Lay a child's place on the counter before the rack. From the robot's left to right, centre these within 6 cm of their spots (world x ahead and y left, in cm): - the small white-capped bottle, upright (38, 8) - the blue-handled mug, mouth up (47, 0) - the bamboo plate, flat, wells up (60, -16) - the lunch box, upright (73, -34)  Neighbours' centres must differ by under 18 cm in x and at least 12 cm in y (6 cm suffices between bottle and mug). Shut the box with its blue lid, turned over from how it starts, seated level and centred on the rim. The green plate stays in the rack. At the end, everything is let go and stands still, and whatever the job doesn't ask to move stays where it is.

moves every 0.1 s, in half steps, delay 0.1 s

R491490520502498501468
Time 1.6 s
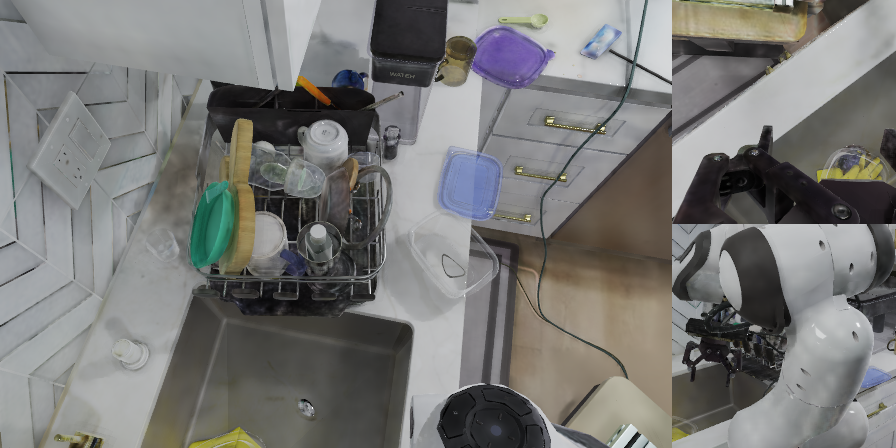C564 R530670229502597474427484434087e634576197

R485478539504496501468
R469456583508492502472
R457436621510488501482
R447424647510484501492
R443418658509482499500
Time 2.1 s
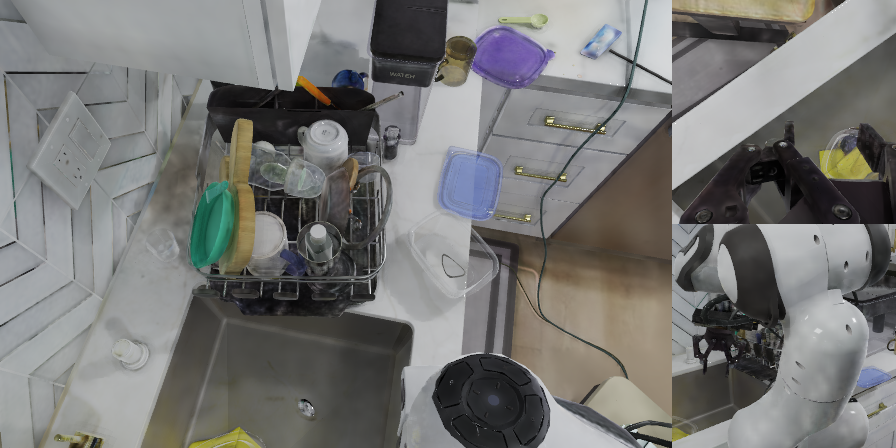C564 R526664239500598479429485431055e631575200

R440424661509482497500
R438428663509480497500
R434438666509480497500
R434444668509480497500
R433454672510480495500
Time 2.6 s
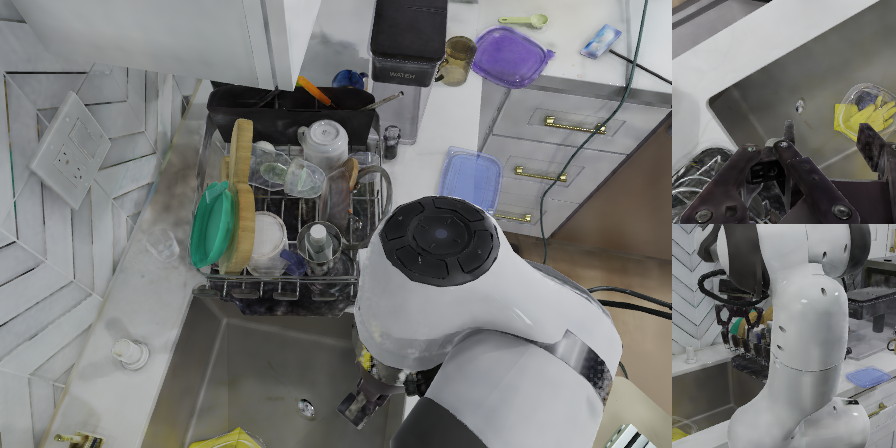C564 R515650269499599488436490424055e616572212

R434462674510482495500
R431472675509482497500
R431480677509482497500
R437486665508482496500
R442488649508484496500
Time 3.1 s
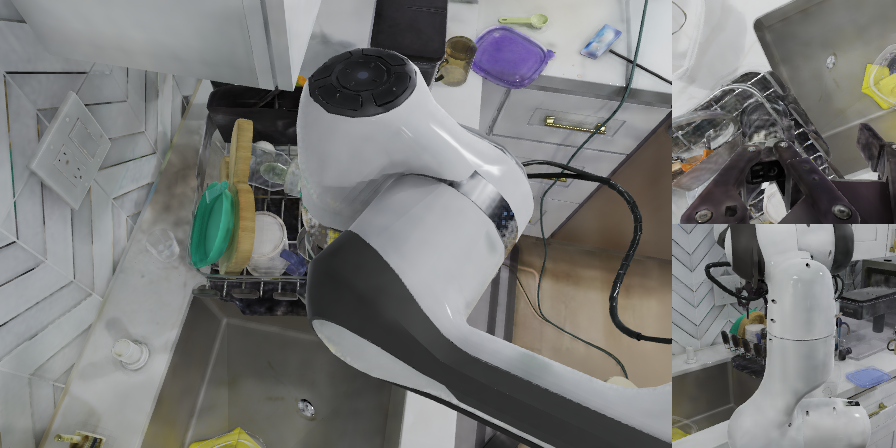C564 R503644300498600496443496418055e600575229

R454490618506486496500
R465490590505490497500
R479490554503492497500
R491490529501494496500
R500490515499494496500
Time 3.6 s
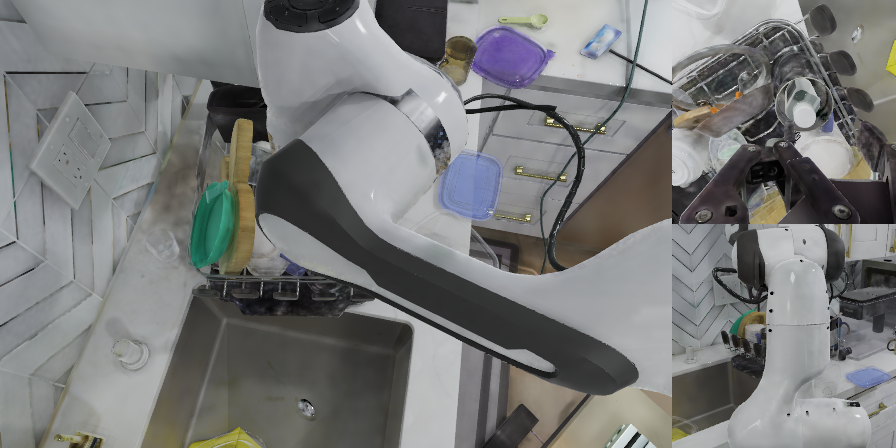C564 R495644318498600500447499415055e588582241

R506492508499496496500
R506494506501496496500
R509496505501496496500
R507498504
R505500504
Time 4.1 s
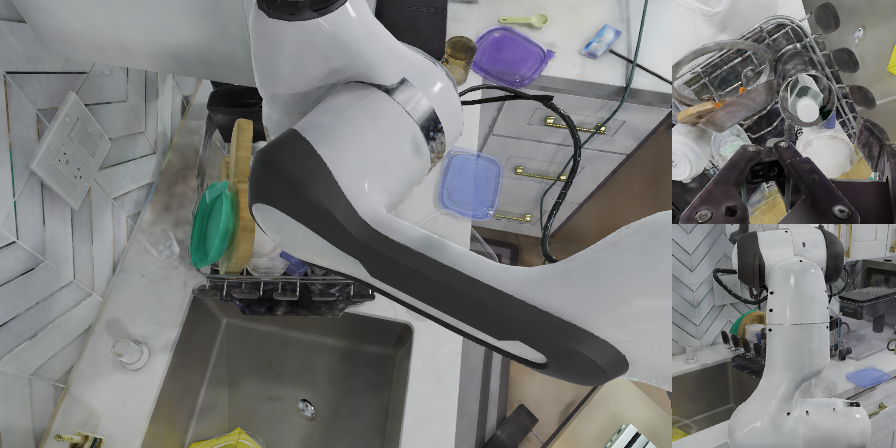C564 R495642319499600500448499415055e587583243

hold
hold
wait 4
R499518502
R501538504
R499560508
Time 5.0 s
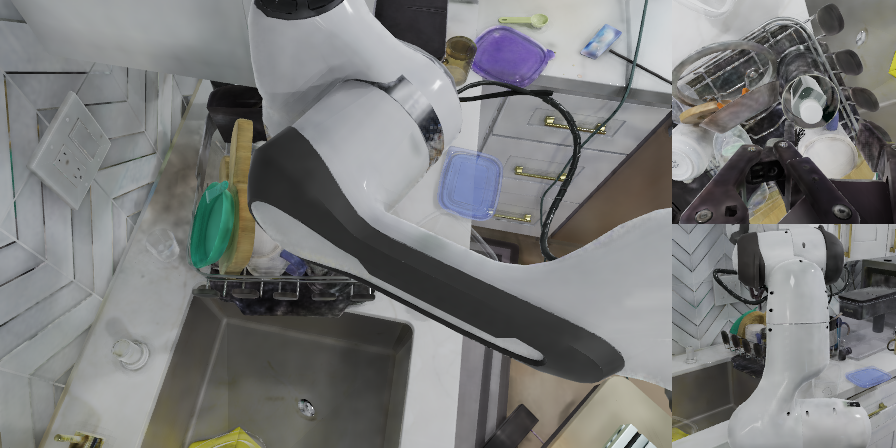C564 R496643320500600500449500414055e587583243

R501576511
R499574508
R501566504
R502554501
R503546499
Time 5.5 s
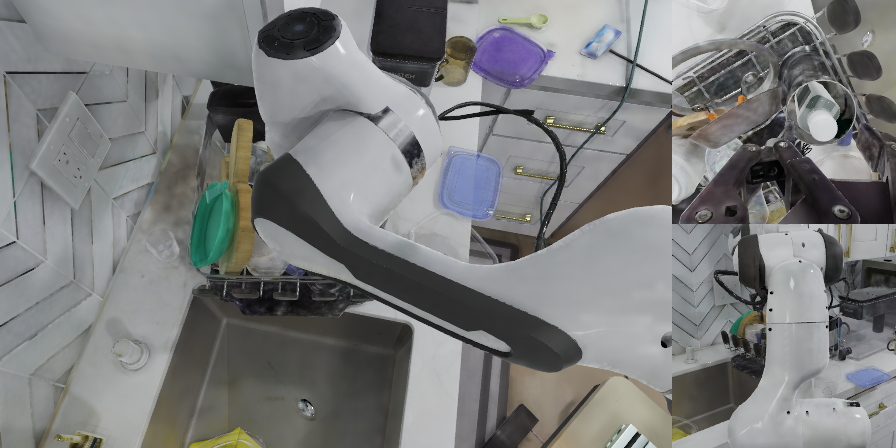C564 R495655322502600499449500414055e585584244

R503530499
R503518499
R503508499
R502504501
hold
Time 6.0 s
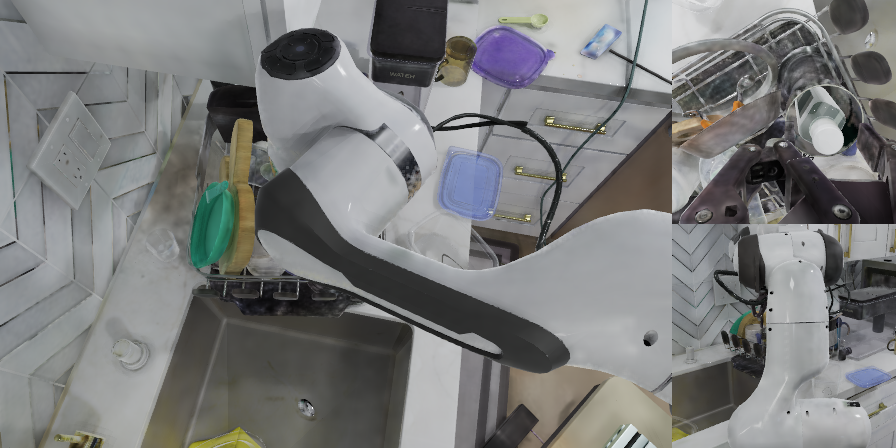C564 R495659322501600499449500414055e585584244

R505502497
R506500496
R506496496
R504496495
R501498496
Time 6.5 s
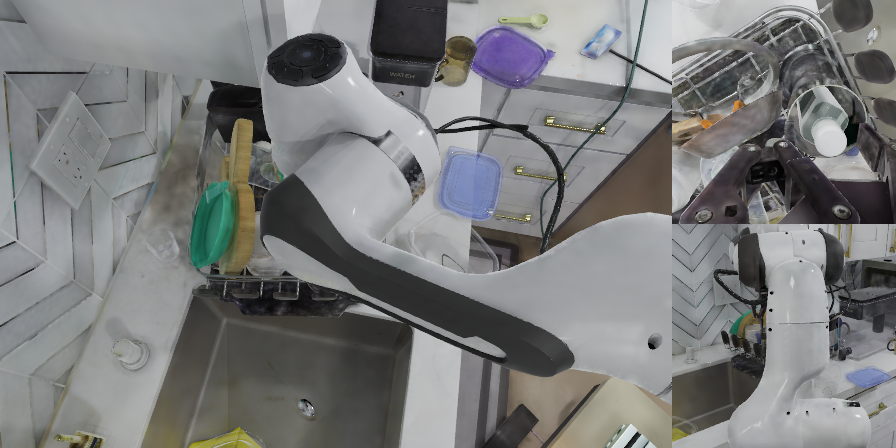C564 R496660322500600500449500414055e586584244

hold
hold
hold
hold
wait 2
R497500501500500500460
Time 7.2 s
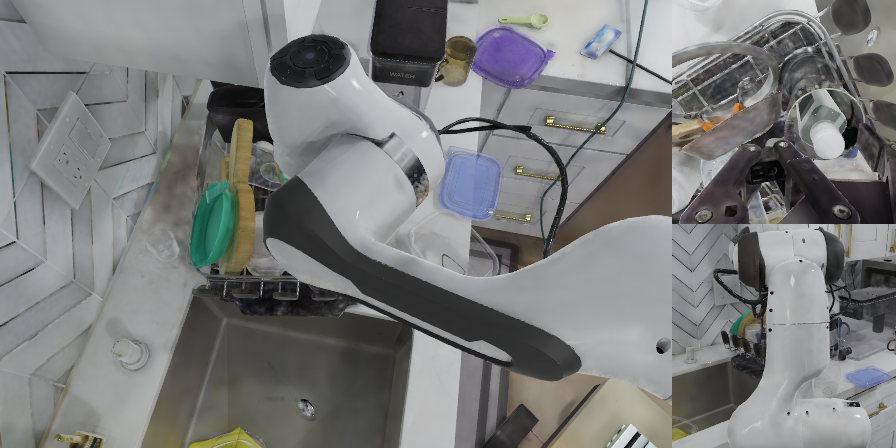C564 R496659321500600500449500414055e587583243

R497500501500500500460
R497500501500500500460
R497500503500500500460
R497500503500500500470
R499500504500500500477
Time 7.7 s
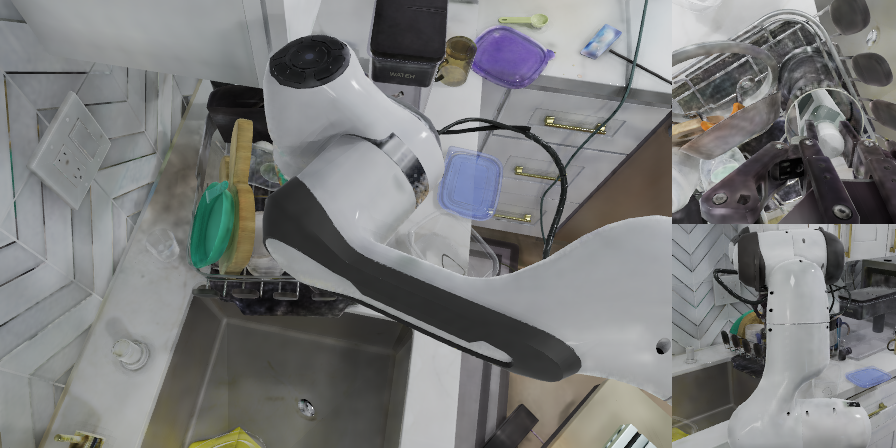C564 R496659321500600500449500414024e587583243

R499500504500500500477
R497500503500500500477
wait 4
R497478501
R500456500
R503424499
R506400496
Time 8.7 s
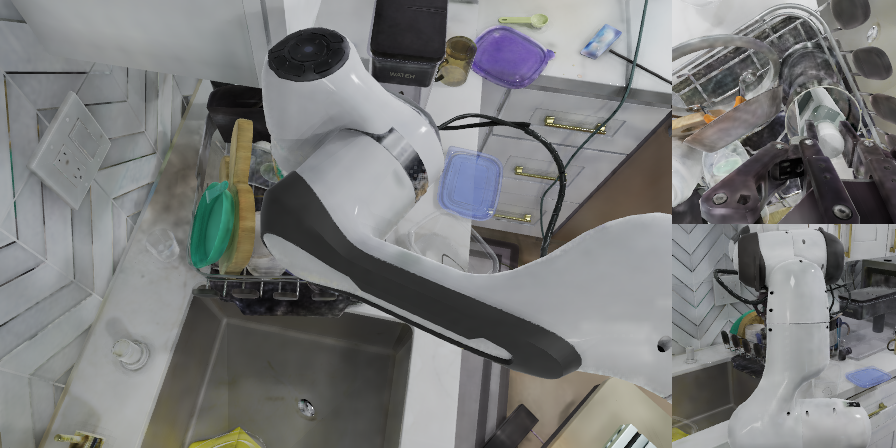C564 R495657322499600501449500414024e587584243

R506366494
R506340494
R526352479
R542374467
R570432447
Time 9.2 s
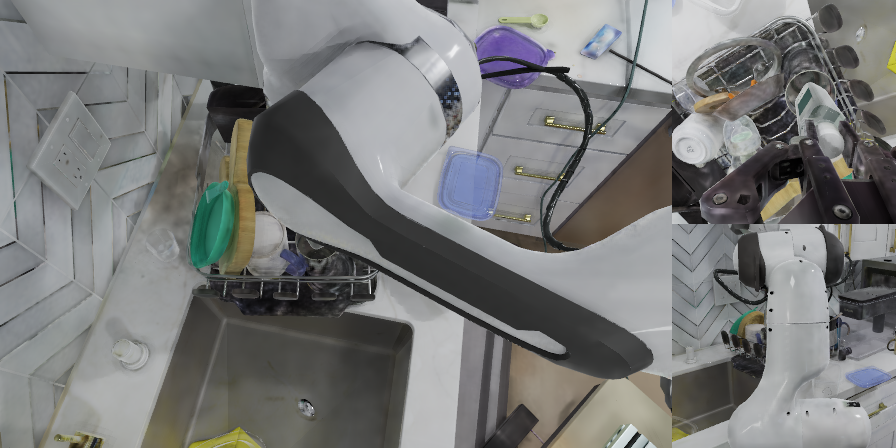C564 R497632321499600501449500414024e587583243

R594472429
R622500407
R643516386
R650536372
R651552362
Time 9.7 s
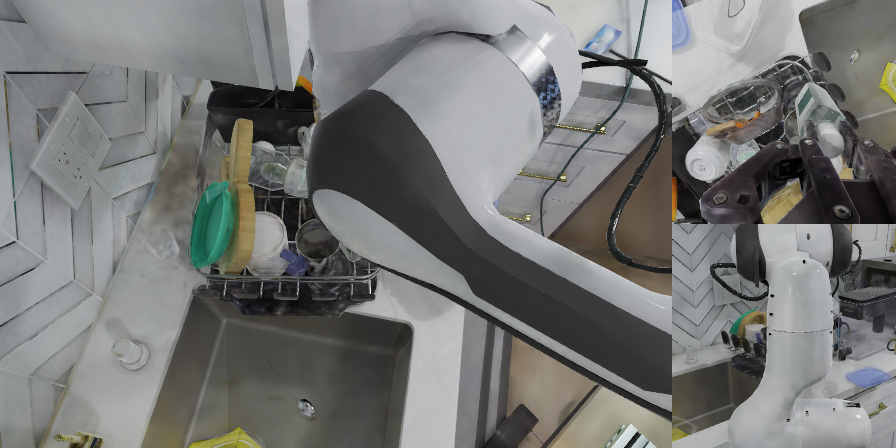C564 R511625311502600501449502414024e598577232

R637584353
R621610352
R599638353498500506490
R580652355498502506490
R565650363498502506490
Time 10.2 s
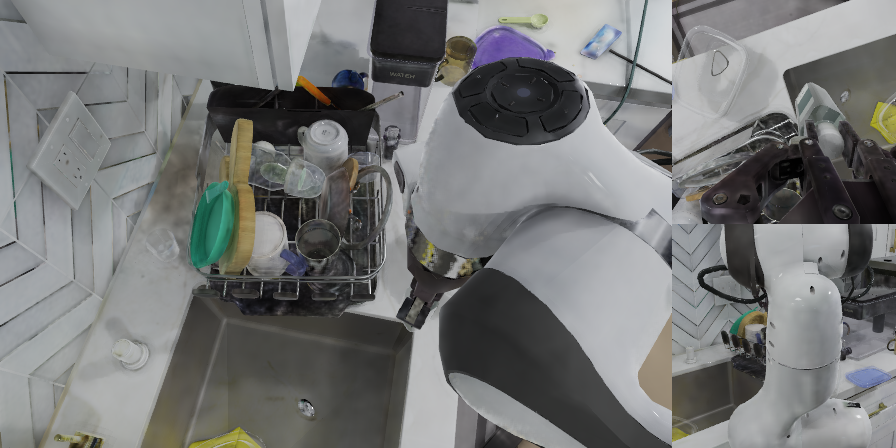C564 R530640290503600500450502413024e618572211

R557640373500504506490
R544614401499506508490
R535590423501508509490
R526570445499508508490
R517558459499508508490
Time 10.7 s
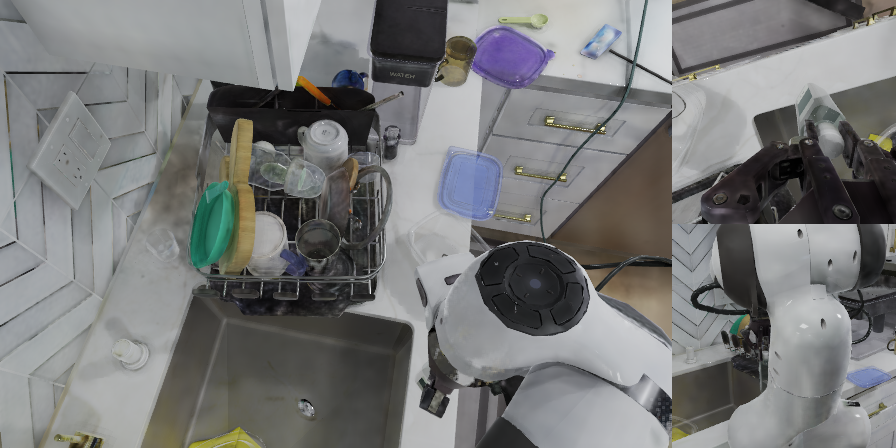C564 R538664273503600500452502413024e628574200

R510554470498506506490
R506552475498506506490
R503550478498506506490
R500548479498506506490
R498534480496508505490
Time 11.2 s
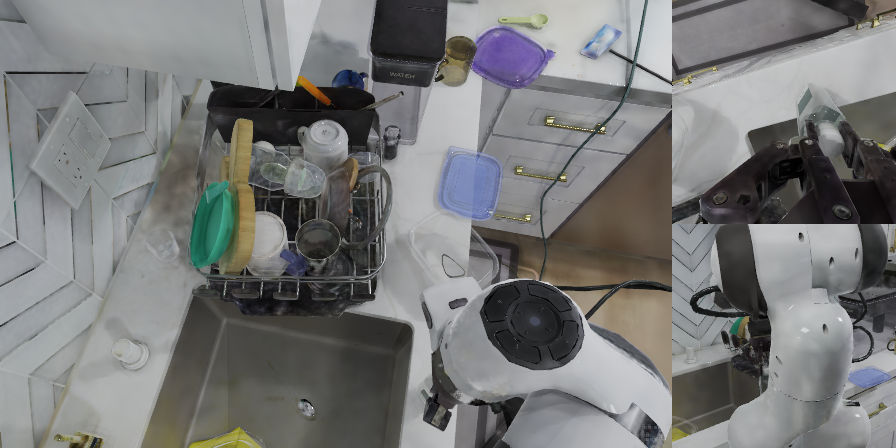C564 R540673271502600501452502413024e630575199

R498522480496508505490
R495510482496508505490
R495506482496506505490
R495504482496506505490
R495504482496506505490
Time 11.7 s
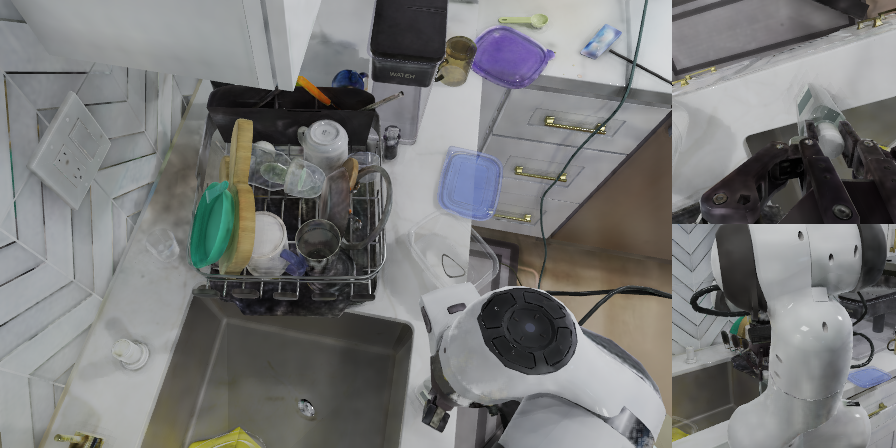C564 R540676270502600501451502413024e629574199

R499504485499506504490
R501502490
R504500493
R506500496
R505500497
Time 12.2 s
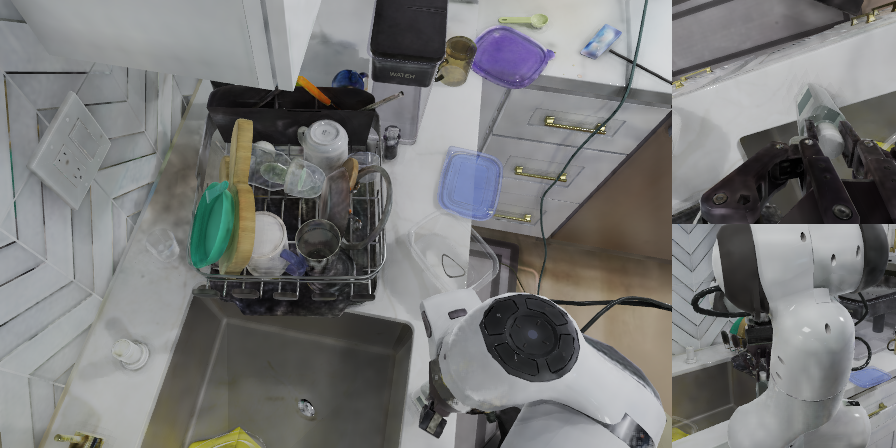C564 R539677269500600500449500414024e630575199

R504500499
hold
hold
hold
hold
R500500500500500500532
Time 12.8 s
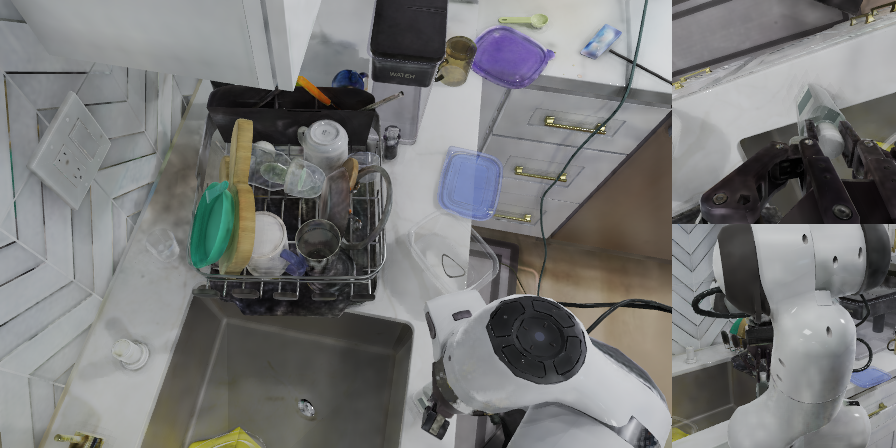C564 R540677268500600500449500414024e631575199

R500500500500500500532
R500500500500500500532
R497500501500500500522
R497498501500500500513
hold
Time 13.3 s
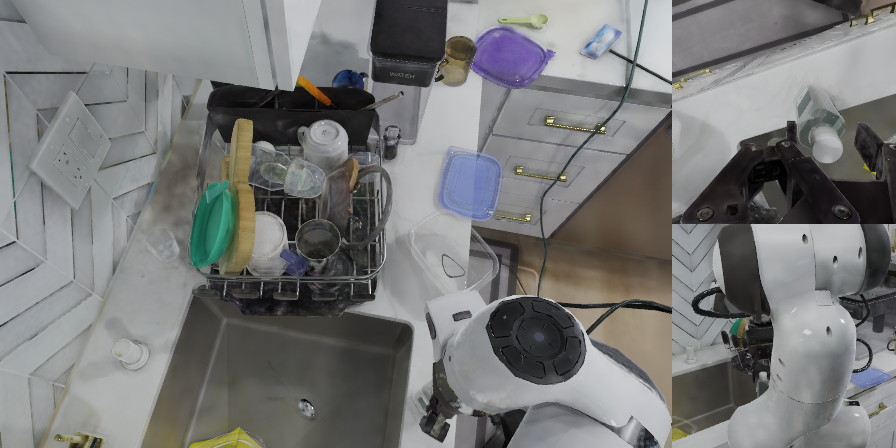C564 R540677268500600500448500414054e631575199

hold
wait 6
R497474501
R499450502
R508418521498502499485
R518396542496506499485
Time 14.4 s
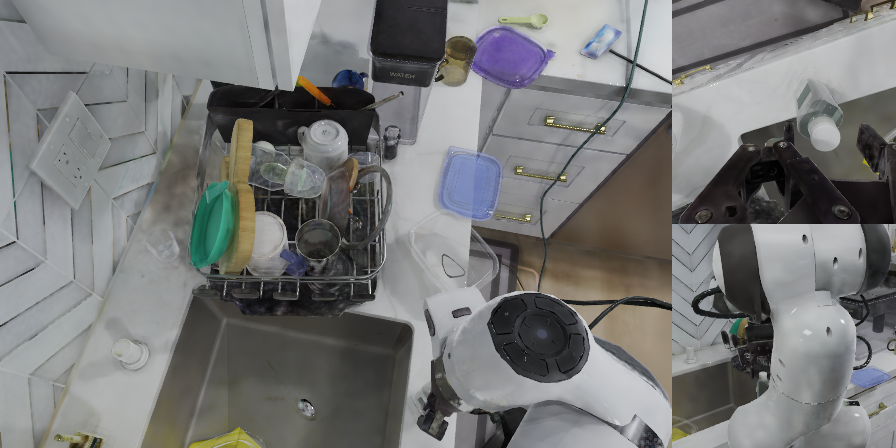C564 R539674269499600501448500414054e631575199

R537418594494512500488
R552450639493518502500
R565488672491520501500
R567514685488520498500
R561532690488518498500
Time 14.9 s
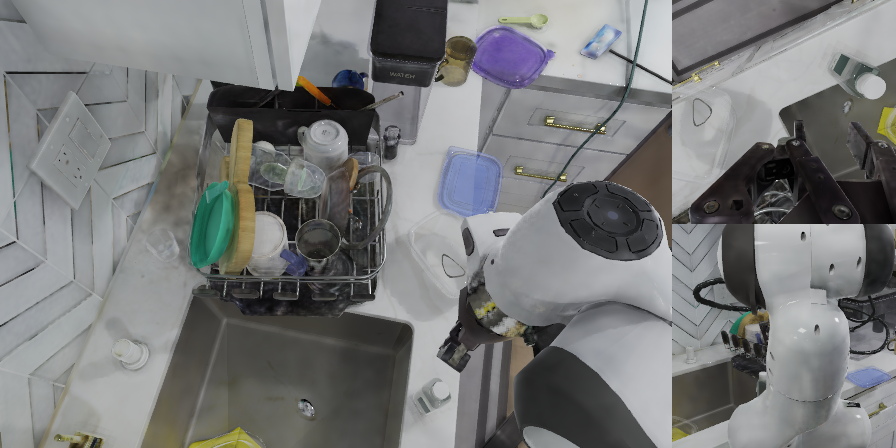C564 R544660287493600498439494421040e630574202

R552542691488518498500
R546552691490516499500
R541560687489518501500
R535560673491516503500
R532558657491514503500
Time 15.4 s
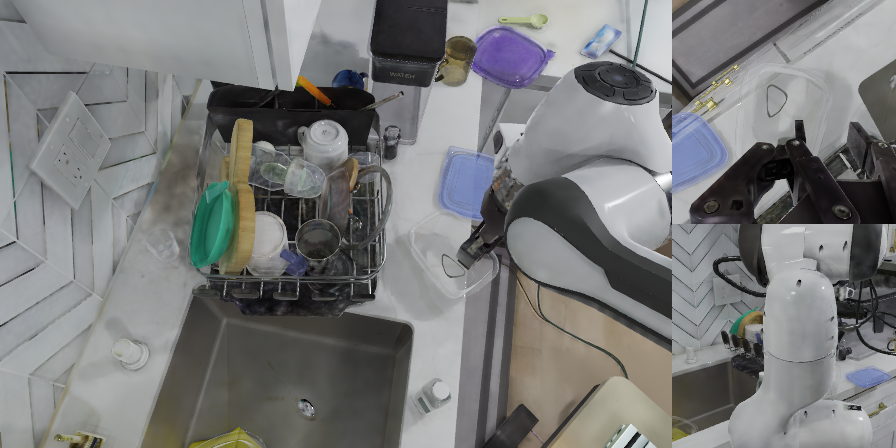C564 R556667320490599493427488432040e617572221

R523548625493508502500
R516536595494506500500
R508522559
R504512533
R504504514
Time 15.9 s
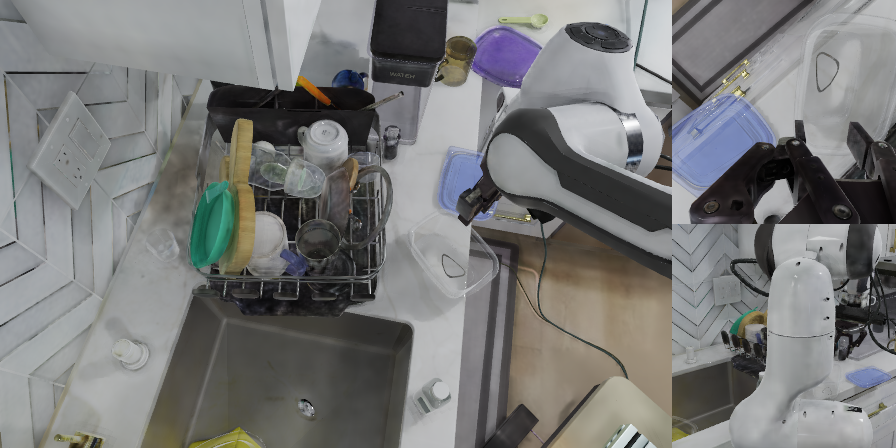C564 R559674340488599491422485439040e608576237

R506502506497494501500
R508502502497494501500
R508504501
R506504500
R503504499
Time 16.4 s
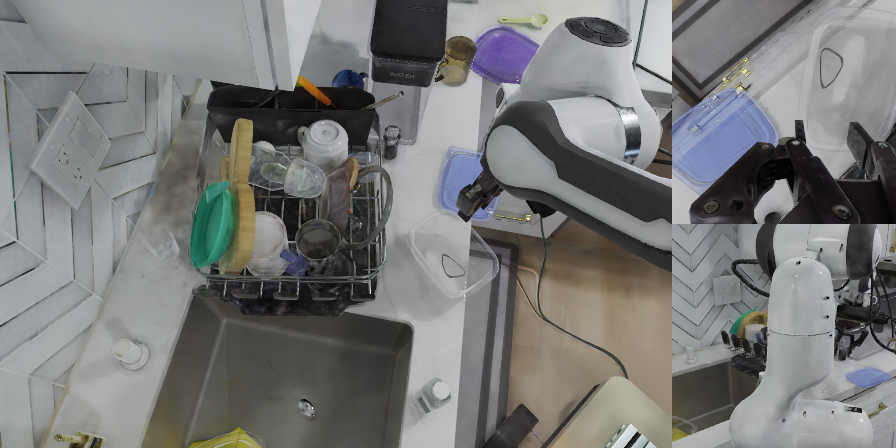C564 R560674341488599491423485438040e607576238

hold
hold
hold
hold
hold
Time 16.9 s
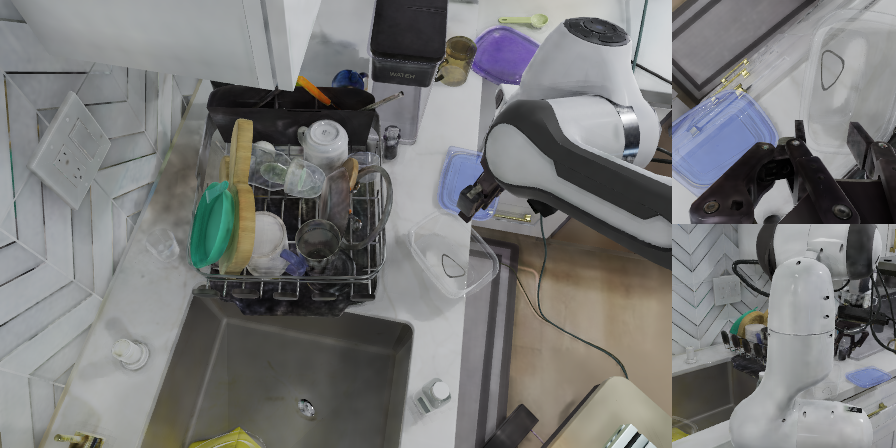C564 R560675341488599490424484437040e607576239

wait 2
R509516490500506500500
R516532482500510500500
R522554471500514500500
R525568468502516501500
R518570470502514501500
R510566476504512501500
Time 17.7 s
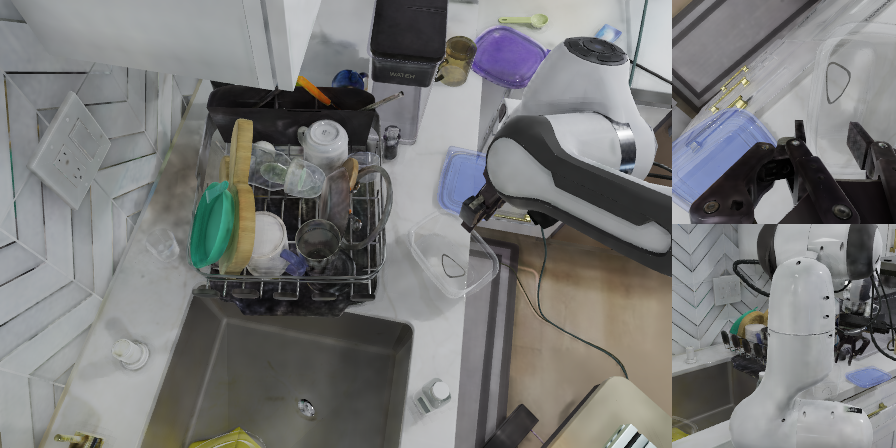C564 R563682338488599489422483440040e607576239

R503556484504510501500
R499550489504508499500
R496536494504506499500
R495522496504504499500
R496512499504504499500
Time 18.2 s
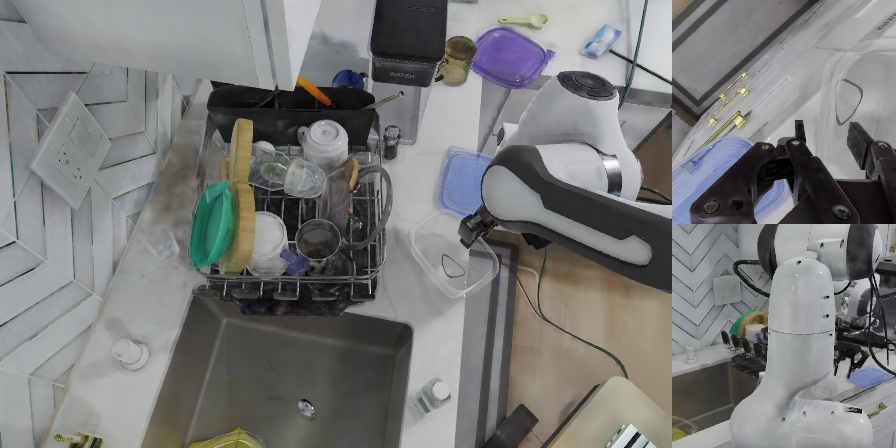C564 R564691336488599488420483442040e606576239

R496506499506504502500
R497504501506504502500
R498506499504504501500
R499504496
R499502496
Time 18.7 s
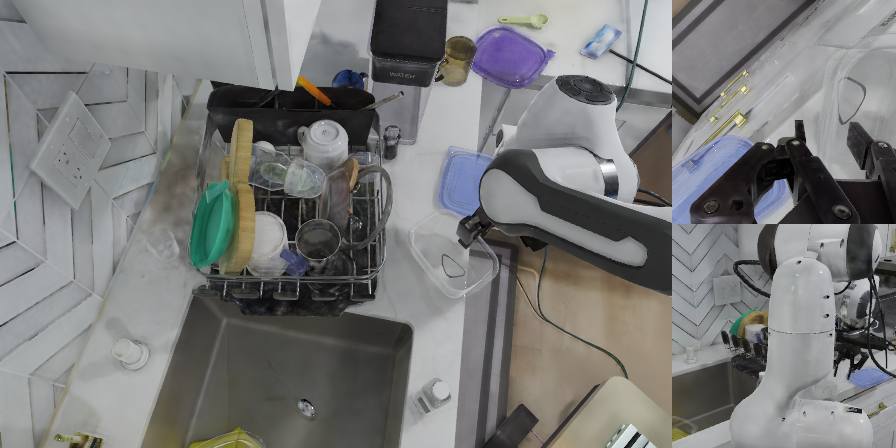C564 R563692336487599490420484442040e606577240

R497498495
R497496495
R497494495
R499494497
hold
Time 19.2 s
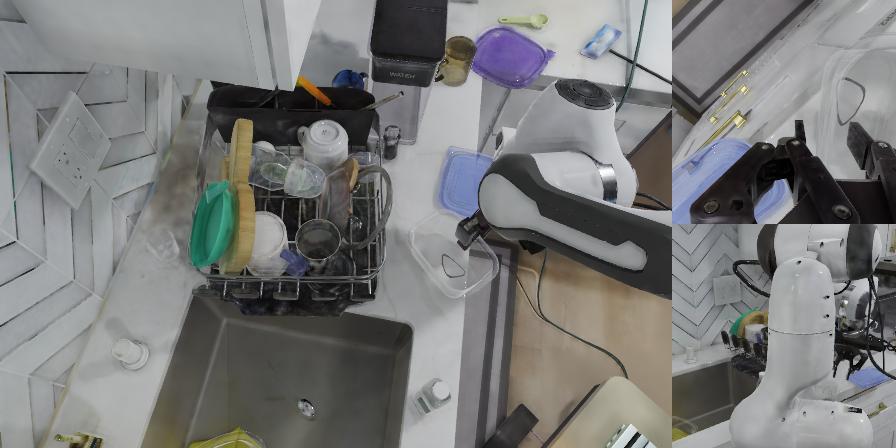C564 R563692336487599490419484443040e606576239

hold
hold
hold
hold
hold
hold
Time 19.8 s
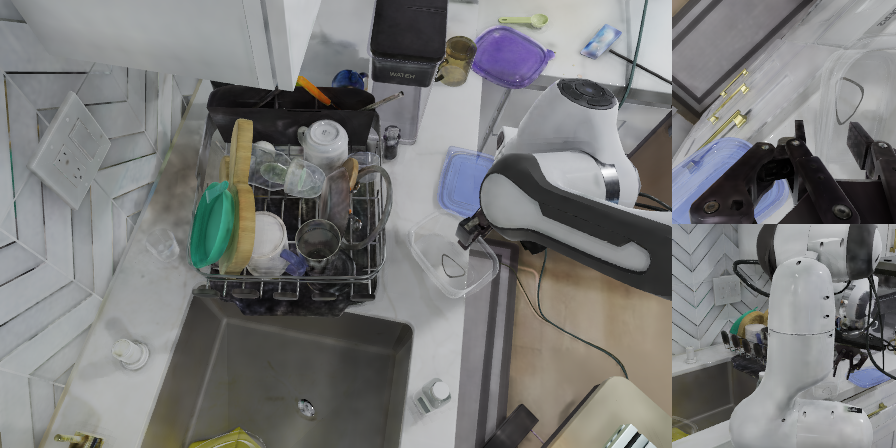C564 R563692335487599491419484443040e607576239

R500502500501500498460
R500502500501500498460
R502502501501500498464
R502502501501500498474
R504500501501500498485
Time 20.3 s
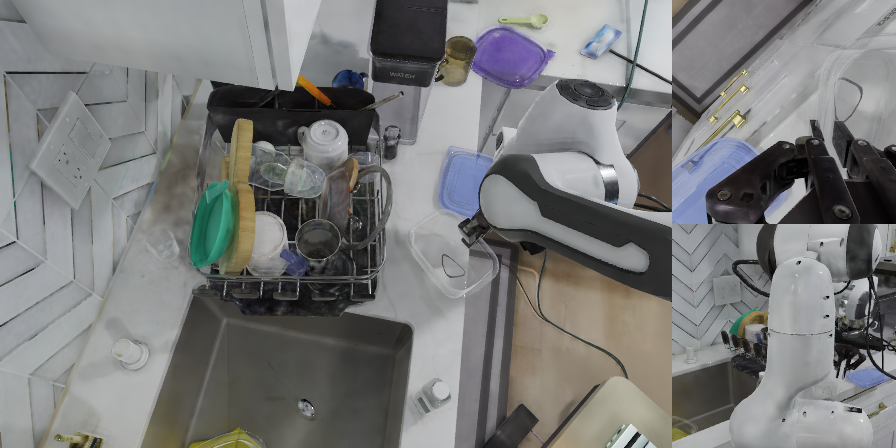C564 R563692335487599490419484443015e607576239

R504500501501500498487
R504500501501500498487
R504500501501500498487
hold
hold
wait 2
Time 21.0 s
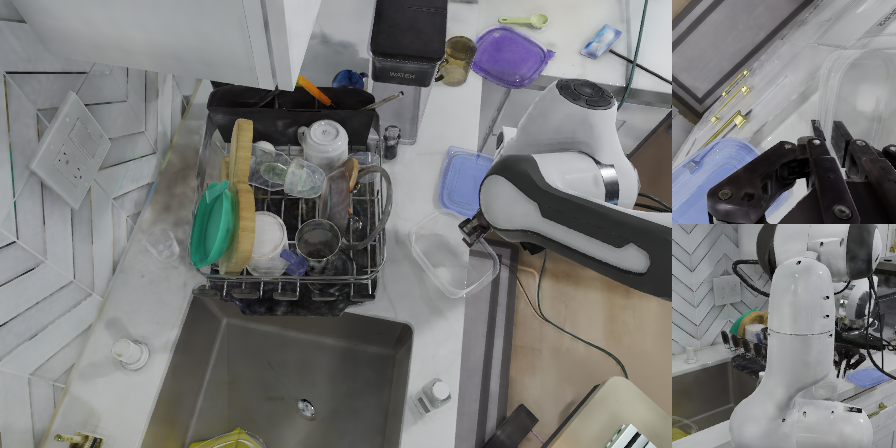C564 R563692335487599491419484444014e607576239

R500480500
R500458500
R505438523499510502490
R509422543499520502490
R525432592497542501490
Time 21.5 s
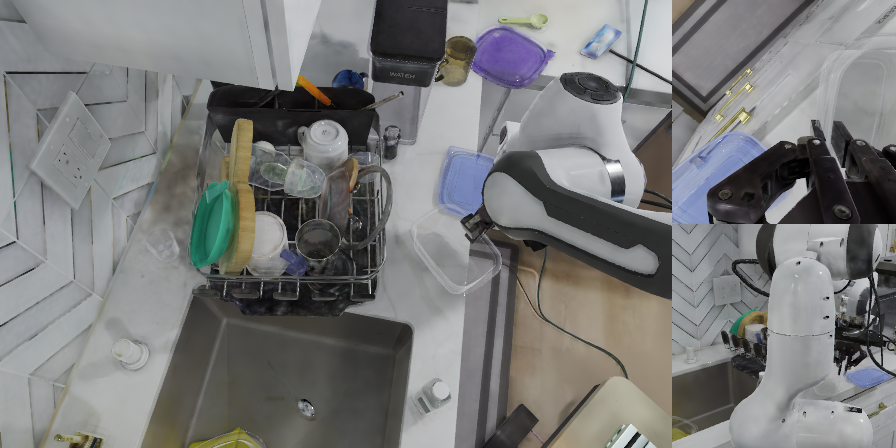C564 R564688337488599492417486446014e607576238

R538452632497560501490
R544476663496570501490
R541496679493572502490
R528508688492564504490
R519514691492556504490
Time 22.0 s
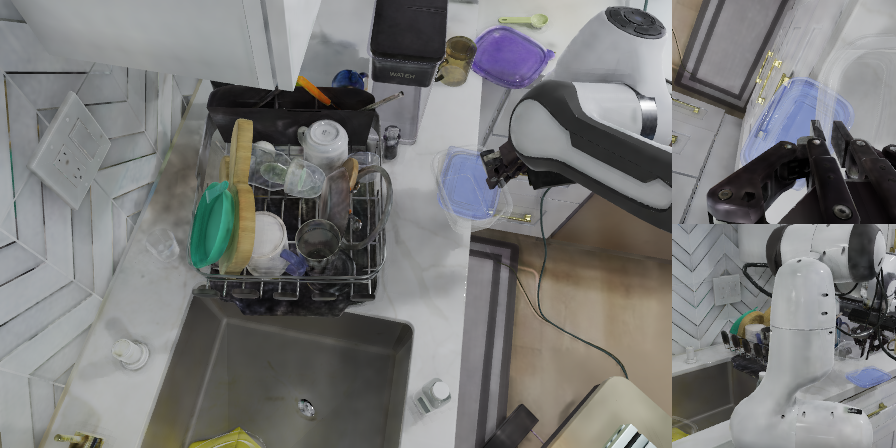C564 R573678360486599500403486481014e605580247

R509514683492542504490
R503516673492532504490
R498516657494524504490
R495514646494520506490
R495514627494516506490
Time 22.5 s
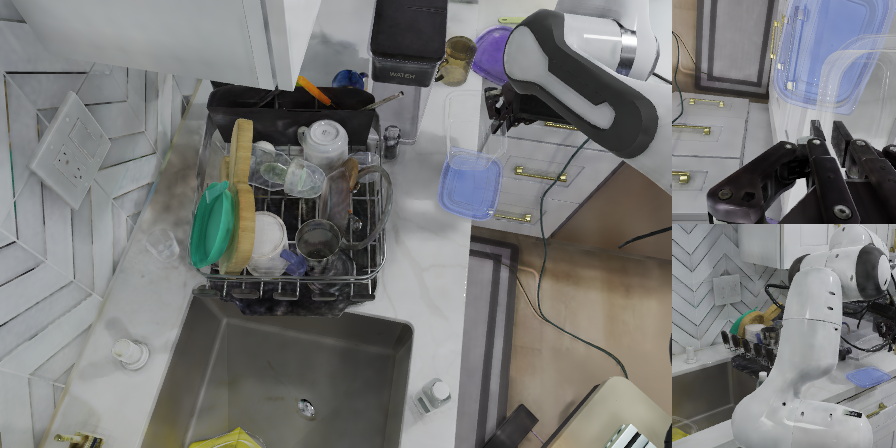C564 R579679389487599504401487508014e600595268

R493514613494512506490
R492516598496510507490
R490520585496508507490
R488532565496504507490
R486542550497502510490
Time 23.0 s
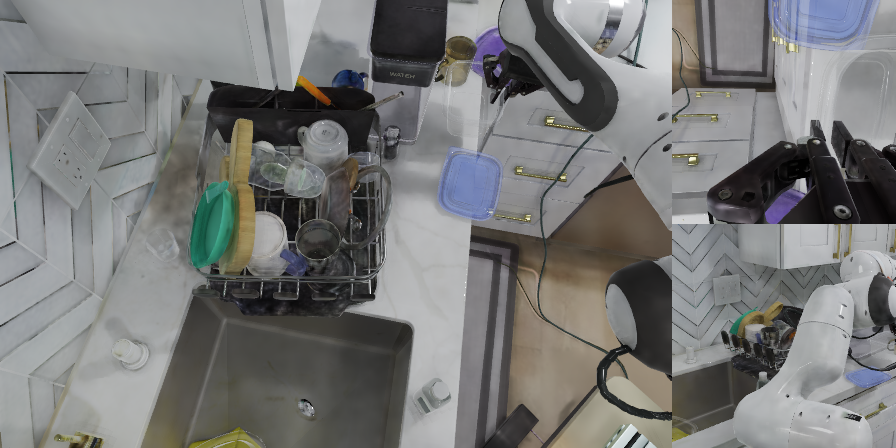C564 R581680407489599504402488518014e600614284

R485552533497500510490
R486556519497498510490
R486552506496498511490
R485546501496498511490
R485530501498498512490
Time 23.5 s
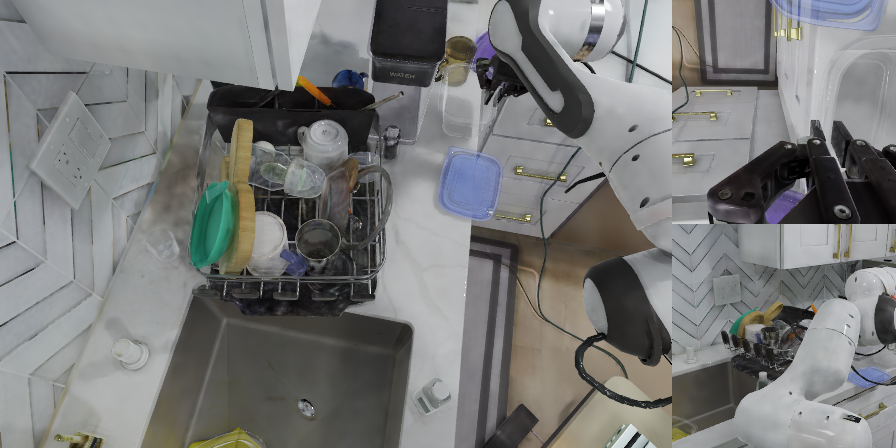C564 R581688412490599504402489519014e602625290

R485522500498498512490
R485516500498498512490
R486512498496498511490
R486512498496498511490
R486512498496498511490
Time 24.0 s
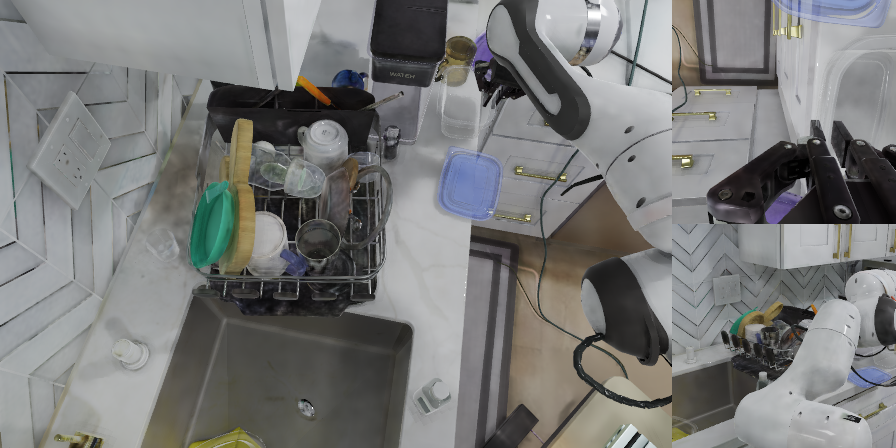C564 R581690412489599504403489519014e601626290

R490512497497498510490
R496508499498496506490
hold
hold
hold
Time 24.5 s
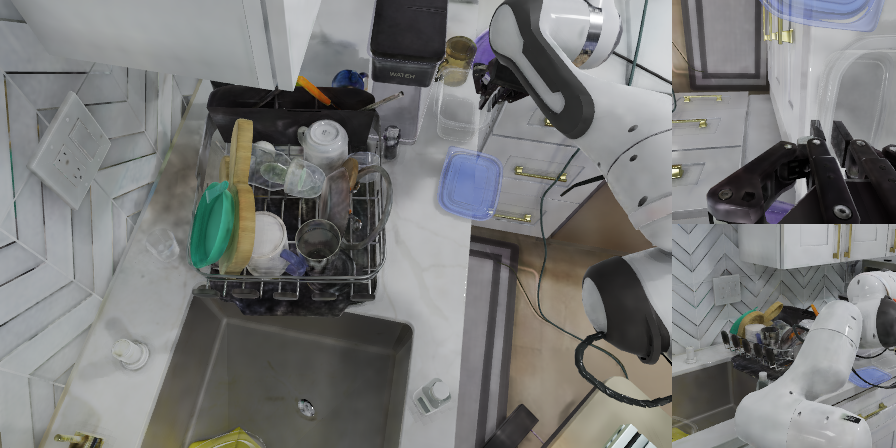C564 R579691412485599503403485519014e602627291

hold
hold
hold
hold
hold
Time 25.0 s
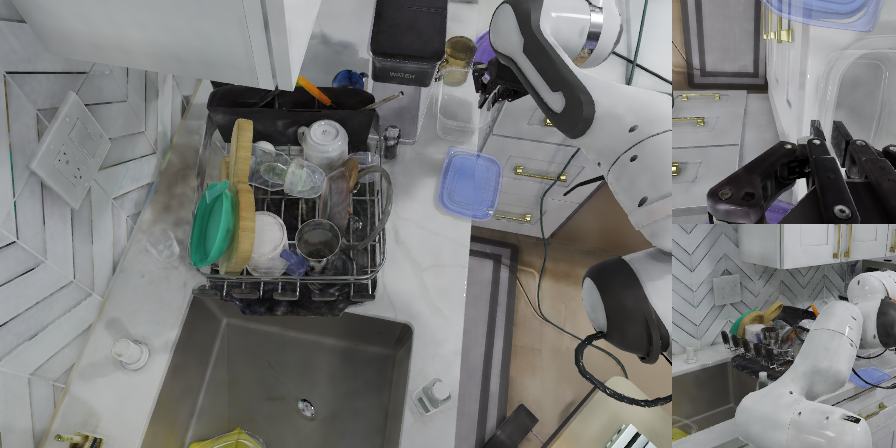C564 R579691412485599503403484518014e602627291

hold
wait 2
R502500501500502500527
R500500500500502500527
R500500500500502500526
R500500500500500500516
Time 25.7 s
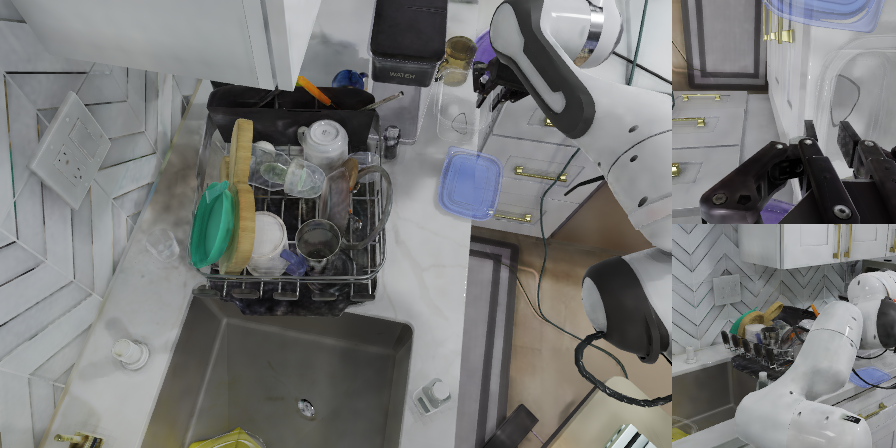C564 R579691412485599502403484518029e602627291

R500500500500500500507
hold
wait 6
R500478500
R500458500
R501434496501502503500
